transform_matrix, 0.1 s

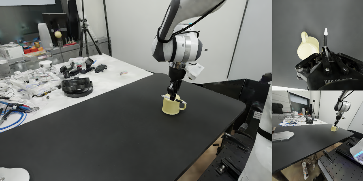R 444 -240 119, 4 0 -100, -23 97 -1, 9. Camera 27 419 559, 63 -62 -47, -70 -72 0
matrix: -0.972 -0.233 0.035 0.444 -0.233 0.973 0.003 -0.240 -0.035 -0.005 -0.999 0.119; gripper: 0.009

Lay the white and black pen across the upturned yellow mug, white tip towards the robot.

matrix: -0.993 -0.121 0.004 0.458 -0.121 0.993 0.003 -0.262 -0.004 0.002 -1.000 0.122; gripper: 0.000
